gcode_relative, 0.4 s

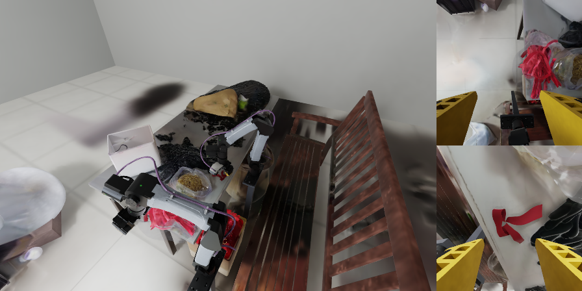R 182 -207 48, -1 0 -100, 98 -21 -1, 74. L 274 351 309, 44 -2 -90, -3 -100 1, 93. Camera -168 540 950, 35 -68 -64, -89 -45 0

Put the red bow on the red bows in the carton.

T1 G91 G1 X-2.9 Y-0.8 Z-22.7 A-0.2 B0.0 C-1.7 S73.6
